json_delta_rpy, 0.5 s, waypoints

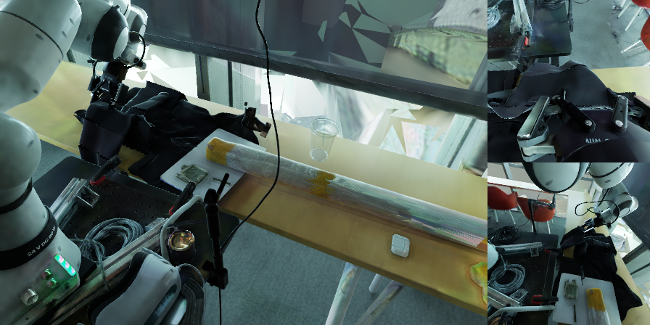R 489 327 106, -70 3 -71, 5 100 -1, 78. Camera -152 -544 745, 66 34 -67, 47 -89 0

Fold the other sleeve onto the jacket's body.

{"arm": {"position": {"x": 5.8, "y": -4.2, "z": -8.8}, "rotation": {"roll": -1.0, "pitch": -0.8, "yaw": 0.0}, "grip": 0.44}}
